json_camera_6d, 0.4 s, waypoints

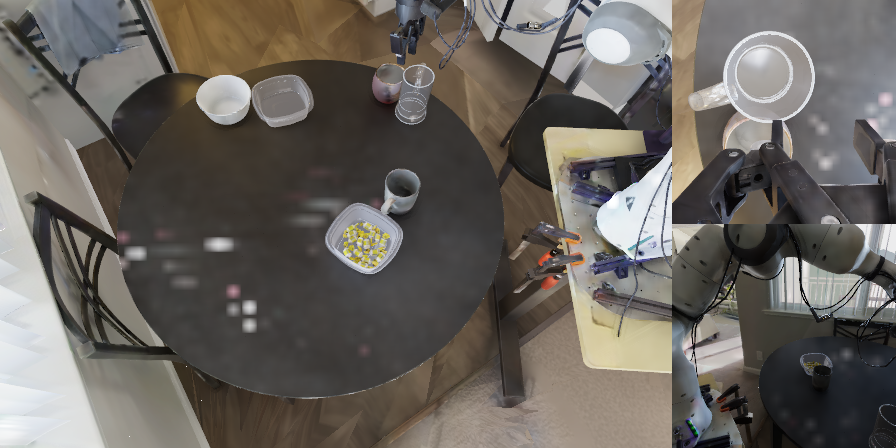R 187 -445 1160, 6 61 79, -58 67 -47, 54. Camera 1053, -1 -46 -89
{"arm": {"position": [0.187, -0.445, 1.160], "rotation": [0.813, 0.434, -0.388, -0.579, 0.667, -0.468], "gripper": 0.054}}

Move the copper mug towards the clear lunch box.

{"arm": {"position": [0.134, -0.467, 1.240], "rotation": [0.681, 0.548, -0.486, -0.732, 0.533, -0.424], "gripper": 0.045}}
